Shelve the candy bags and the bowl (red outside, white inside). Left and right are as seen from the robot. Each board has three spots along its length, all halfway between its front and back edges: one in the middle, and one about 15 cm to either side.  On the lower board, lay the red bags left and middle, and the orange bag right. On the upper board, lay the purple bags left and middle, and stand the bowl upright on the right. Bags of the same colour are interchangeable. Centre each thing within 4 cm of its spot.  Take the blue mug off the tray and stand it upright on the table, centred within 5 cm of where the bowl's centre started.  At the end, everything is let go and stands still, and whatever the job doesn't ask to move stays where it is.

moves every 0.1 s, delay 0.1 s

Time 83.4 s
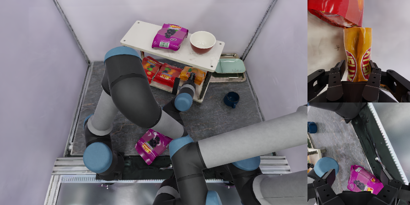C560 R515685276523581554460559430085 L547701408530547583517412544049

L499503500500500500532
L498508498500500500520
L497513496500500500507
L493516490
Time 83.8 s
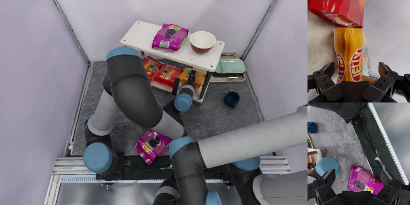C560 R515685276523581554460559430085 L547702408530547583516412544085

L491514485
L488509477
L487505473
L485500469
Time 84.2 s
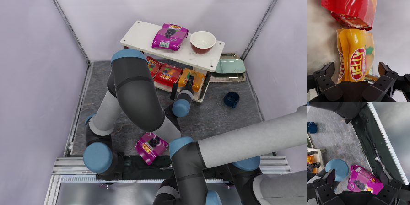C560 R515685276523581554460559430085 L544707402529547583516412544085

L484497467
L482492463
L481489461
L484488466
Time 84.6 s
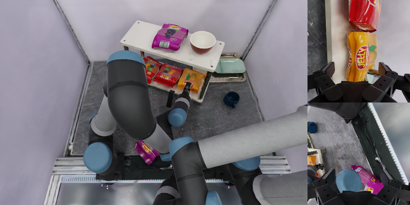C560 R515685276523581554460559430085 L538705389529547583517412544085

L487491473
L493495485
L496498494
hold
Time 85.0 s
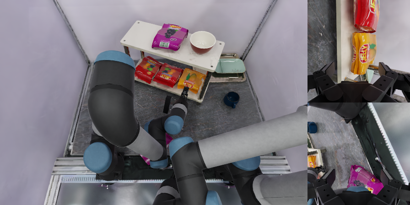C560 R515685276523581554460559430085 L535702381530547583516412544085

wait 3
L495501494497508503492
L491501487495516505492
L485502478493529509478
L482502473493536510484
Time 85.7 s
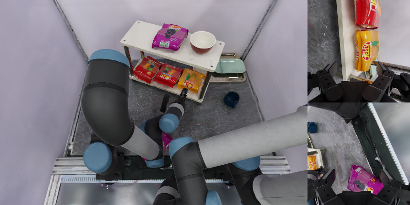C560 R515685276523581554460559430085 L533702378538552577526414545076

L479503469494542511470
L478503468494543510484
L477504468496543509471
L477504468497543509484
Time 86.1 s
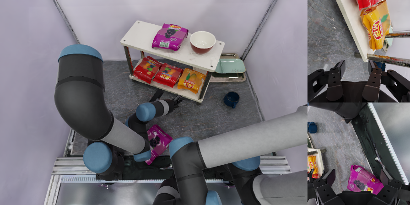C560 R515685276523581554460559430085 L526704366562564545556423530046

R490506506502500499500 L476506468498543508468
R480511511504501498500 L476507468498543508481
R463521521508502496500 L476508468499544507472
R454526527510503495500 L477508469500544506486
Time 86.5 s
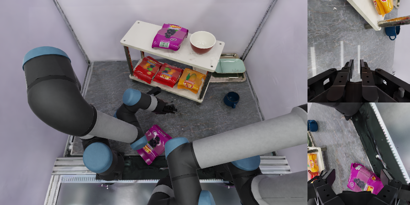C560 R511688278525579556460561432085 L518706354569572506572431497013

R445532533512503495500 L478508471500544504488
R444533535512503495500 L479509472500543504500
R446533534512503494500 L480510474500544503500
R451533533512503494500 L481511476500544503500
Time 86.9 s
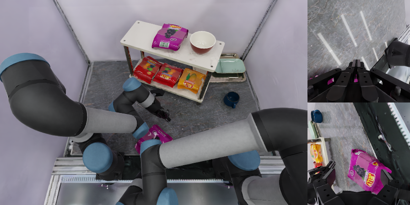C560 R492698289532568566462573443085 L510710343557576469564435459001

R467528527510503495500 L484513481499543502499
R481525521509502496500 L487514485499542502499
R494514511505501497500 L492513492499534501499
R498507504503500498500 L496511496499527501499
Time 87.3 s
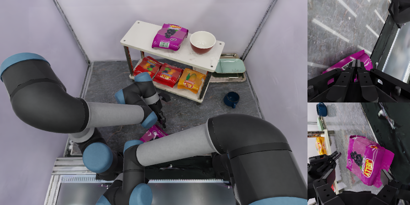C560 R480708298538558572465581453085 L504715336531577444536436432001

L499506499499513500499
L501503500500506500499
hold
hold
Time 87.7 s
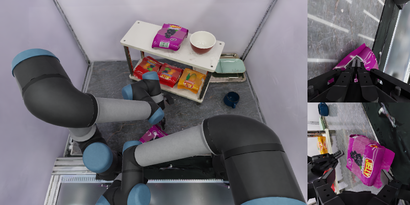C560 R480708299538556573466582455085 L503717336520577439524436427001

hold
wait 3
L501509500500501500499
L501517500500502500499
L500521500
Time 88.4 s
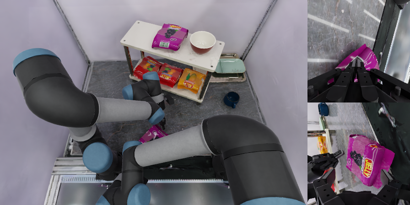C560 R480709299538556573466582455085 L503718336520577439524436427001

L499518499
L499514499
L499513500
L501511502
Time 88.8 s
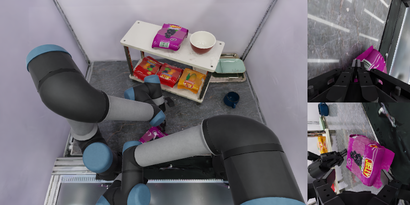C560 R480709299538556573466582455085 L504724336519577439523436427001

L502510503
L502509504
L502508504
L501506503
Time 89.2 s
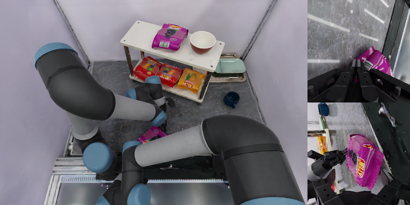C560 R480709299538556573466582455085 L505727337519577439523436427001

L499503501
L498502500
L498502500
L498502500
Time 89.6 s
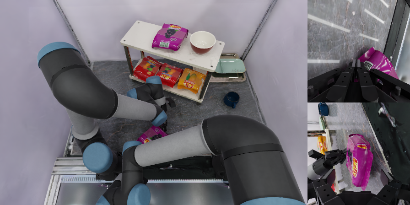C560 R480709299538556573466582455085 L506728338519577439523436427001

L498501500
L498501500
L497501500
L498501500
L498501500
L498501500
L498501500
L498501500
R500506507500502499500 L498501500
R501513513500503498500 L498501500
R503517518500504498500 L498501500
R506517518 L498501500
R509515519 L498501500
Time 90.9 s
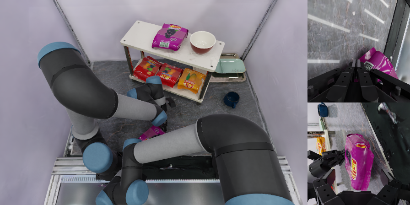C560 R480713303542555572466583456085 L506728338519577439523436427001

R511514518 L498501500
R512513518 L498501500
R512513517 L498501500
R511513517 L498501500
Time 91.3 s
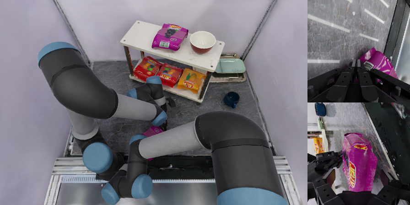C560 R483718309542555572466583456085 L506728338519577439523436427001

R511512515 L498501500
R507506510500500499460 L498501500
R505501504500500499460 L498501500
R502497501500501499460 L498501500
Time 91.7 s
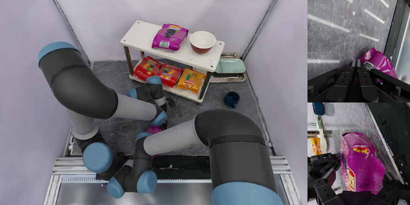C560 R486721314542555572466583456076 L506728338519577439523436427001

R502496501500501500460 L498501500
R501496501500500500460 L496493505
R501496500500500500460 L495484509
R500489499500500500460 L490480521
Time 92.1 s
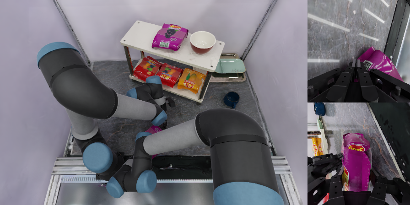C560 R486720314542555572466583456044 L505727338519577439523436427001

R499481497500500500460 L486482529
R498474495 L480487539
R497472494 L478489541
R497474495 L481492535
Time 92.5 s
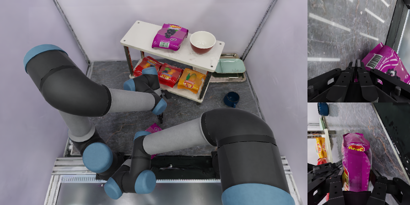C560 R486714313542555572467584456044 L499722349519577439523436427001

R497477496 L486494527
R499486498 L494497514
R500493499 L498499507
R500498500
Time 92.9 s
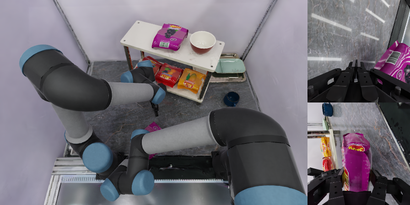C560 R485707312542555572466583456044 L494720357519577439523436427001

hold
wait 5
L493500504500497499514
L485500507500494499513
L479500510500491498528
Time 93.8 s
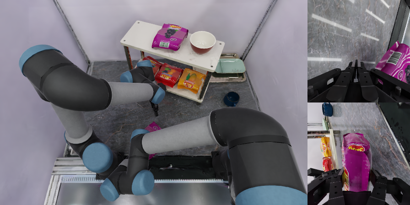C560 R485707312542555572466583456044 L493720358521577439524436427008

L478500510500491498516
L478500510500491498529
L477500509500491499517
R502489505500501500490 L477499509501491499528
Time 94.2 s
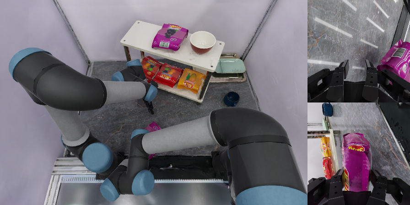C560 R485707312542555572466583456044 L485720362529576442530435430038

R503478511 L477498510501491499516
R505459521500503500490 L478498510501492499529
R506449527501503500490 L478498510500492500516
R506441532500503501490 L477498510501492500523
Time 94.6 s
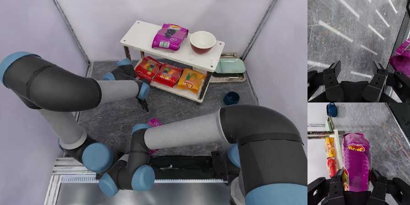C560 R486698316544555571466583457044 L477720366536576446537436433068

R506441532500502502490 L475498511501491500511
R505440533497501503490 L467497515501488499509
R505440534495501505490 L459497519501485499500
R503441536491498507490 L462497518501486499500
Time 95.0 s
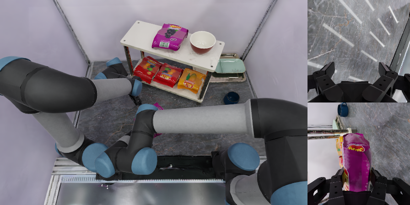C560 R489677327545557569463582456044 L467719371543577452545436437085

R502442536490496508490 L469497514501488499500
R499444539490490508490 L484498507501494499500
R497445541491487509490 L493499503
R493448544495480507490
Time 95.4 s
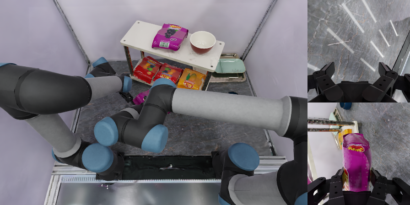C560 R489656341534569564459572444044 L457718376550577459551436443085

R490449546498477505490
R487451548504473501490 L500500498
R485452550507473500490 L500500498
R481454550511475498490
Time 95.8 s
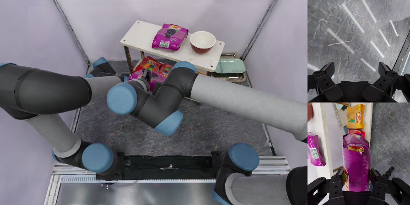C560 R485638357511571569474569433043 L457718376550577459551436443085

R478456550512478497490
R473462551512485497490
R469467553511489498490
R468477556509496499490
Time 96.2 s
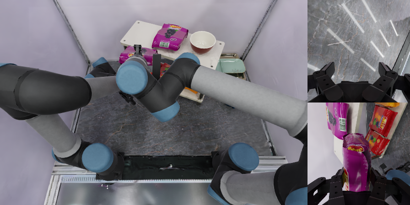C560 R477623375494561579493579439043 L457718376550577459551436443085

R469484559506500500490
R478495562502507500490
R487500563500511501490
R499505552499512500490
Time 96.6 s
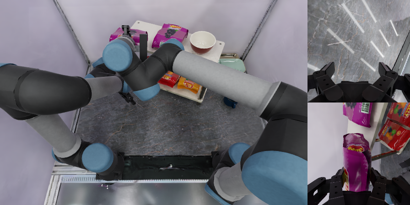C560 R467619396495555583493583444043 L457718376550577459551436443085

R504505542499511501490
R511506536499506500490
R514506538
R519508542
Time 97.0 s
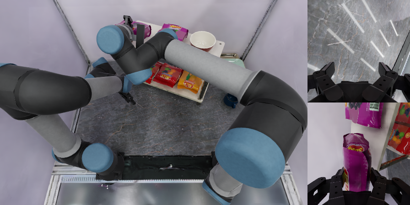C560 R469621412504557582486582444043 L457718376550577459551436443085

R519509545
R519511543
R516513538
R513515531
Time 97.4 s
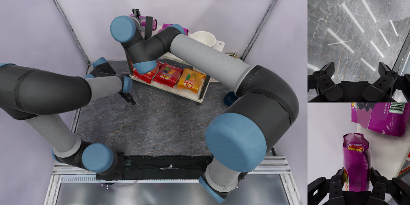C560 R476624426504557582486582444043 L457718376550577459551436443085

R511516527
R507516518
R505516512
R501511506
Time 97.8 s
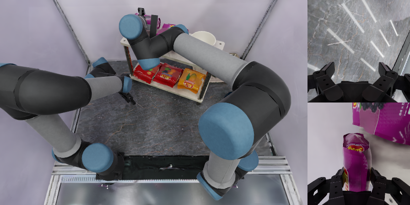C560 R479629435504557582486582444043 L457718376550577459551436443085

R500506504
R499501502
hold
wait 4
R500500500501500500540
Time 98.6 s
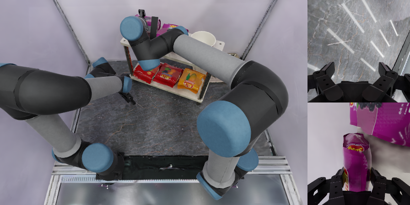C560 R480631436505557582486582444043 L457718376550577459551436443085

R500501500501500500540
R500502500500500500540
R500504500499500500534
R498509499500500500522
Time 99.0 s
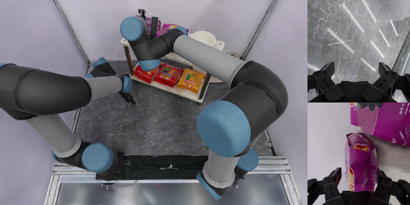C560 R480631436504556583486582445069 L457718376550577459551436443085

R496514497500500500510
R493517492
R491516486
R488511478
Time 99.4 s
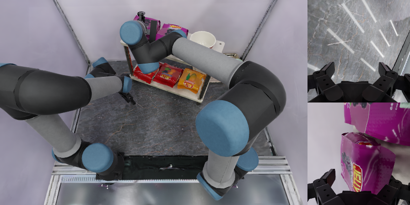C560 R478635435504556583486582445085 L457718376550577459551436443085

R486506473
R485501468
R485499466
R484494462
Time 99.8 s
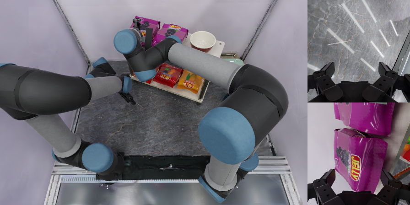C560 R473636425504556582486582445085 L457718376550577459551436443085

R482489459
R484489463
R487490470
R494495484
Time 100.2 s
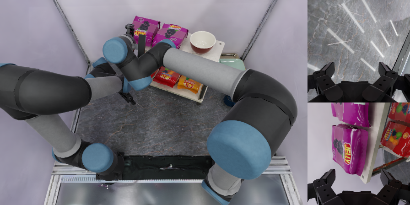C560 R467633412505556582486582445085 L457718376550577459551436443085

R498497492
R501499498
hold
hold
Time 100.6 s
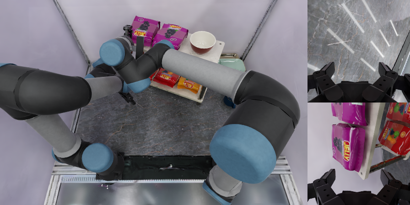C560 R466632410504556582486582445085 L457718376550577459551436443085

hold
hold
hold
hold
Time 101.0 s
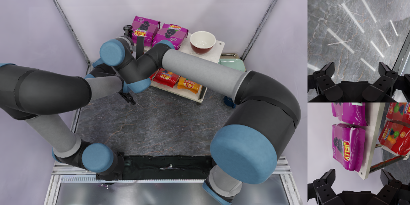C560 R466632409504556582486582445085 L457718376550577459551436443085

hold
hold
hold
hold
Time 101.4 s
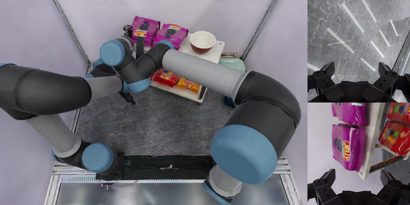C560 R466632409504556582486582445085 L457718376550577459551436443085

hold
hold
hold
